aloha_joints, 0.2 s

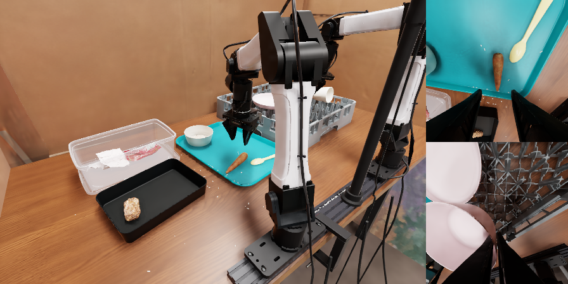R joints -5 95 86 -74 -4 36, 334 -267 186, 15 5 -99, -63 -76 -13, 4. L joints -22 104 80 -64 0 49, 315 124 109, 2 -1 -100, -95 -30 -1, 49. Camera -173 564 475, 72 -49 -50, -57 -82 -1
[-0.388, 1.812, 1.388, -1.120, -0.003, 0.861, 0.53, -0.081, 1.662, 1.509, -1.296, -0.074, 0.633, 0.04]

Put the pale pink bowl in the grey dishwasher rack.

[-0.402, 1.854, 1.392, -1.114, -0.011, 0.838, 0.53, -0.218, 1.676, 1.508, -1.318, -0.104, 0.540, 0.00]
